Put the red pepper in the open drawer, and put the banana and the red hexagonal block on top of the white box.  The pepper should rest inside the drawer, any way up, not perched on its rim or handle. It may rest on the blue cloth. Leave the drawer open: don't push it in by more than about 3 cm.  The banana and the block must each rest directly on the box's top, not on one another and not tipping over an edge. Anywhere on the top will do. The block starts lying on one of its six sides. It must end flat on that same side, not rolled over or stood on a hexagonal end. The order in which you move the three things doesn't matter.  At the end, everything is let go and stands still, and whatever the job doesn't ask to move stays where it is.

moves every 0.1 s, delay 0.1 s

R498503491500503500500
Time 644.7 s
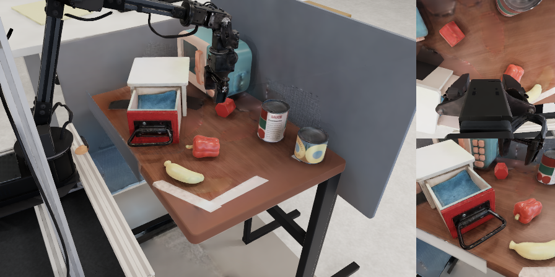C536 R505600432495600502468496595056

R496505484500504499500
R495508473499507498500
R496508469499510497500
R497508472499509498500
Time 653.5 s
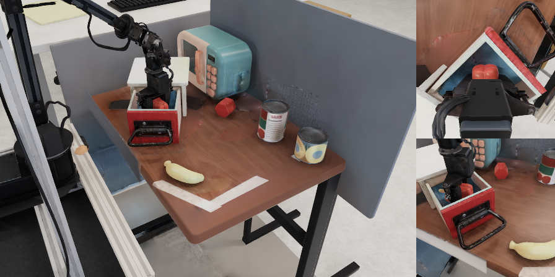C536 R471613437500600500569500572042

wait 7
R499500500500500500516
R500500500500500500516
R500500500500500500513
hold
hold
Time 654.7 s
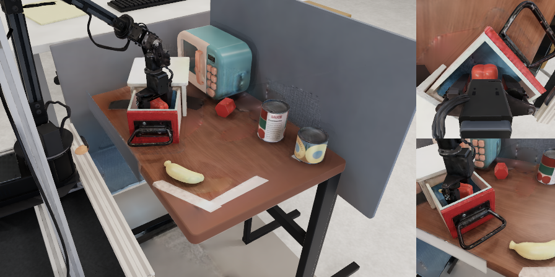C536 R471614437500600500569501572055

hold
hold
hold
hold
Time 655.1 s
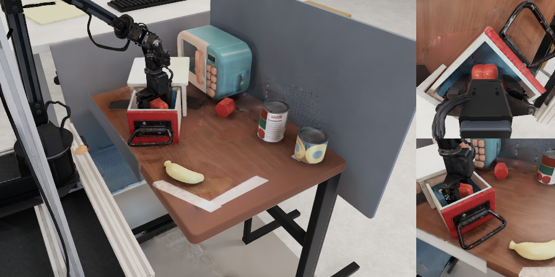C536 R471614437500600499569501572055

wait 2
R500488500
R500476500
R502466497
R504461496
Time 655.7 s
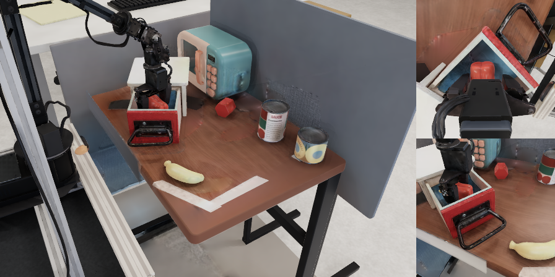C536 R470609437498600498569503572055

R509466484502499499500
R512472474501498499500
R515482466
R515490464501500499500
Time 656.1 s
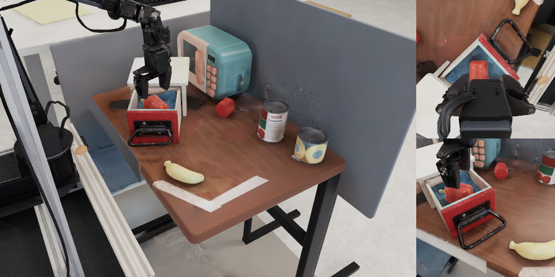C536 R472597431499600499567502574055

R514494462500499500500
R513498462
R513503462500500501500
R513505462
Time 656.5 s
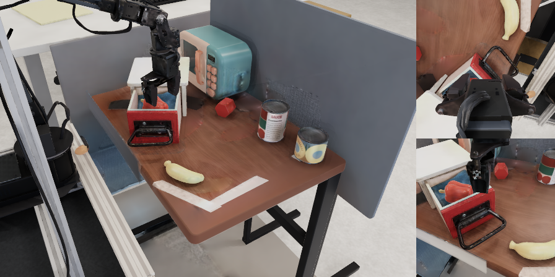C536 R478595418500600499564500577055

R513508463501500500500
R513512464501499500500
R511514464501500501500
R509519469501499502500
